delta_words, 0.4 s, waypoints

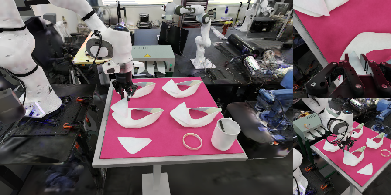R -109 520 642, -1 100 0, 91 1 -42, 32. Camera 632, 0 63 78, 100 0 0

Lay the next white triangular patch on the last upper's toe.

R right 8 down 33 away 5 cw 3 tipright 1 close 32
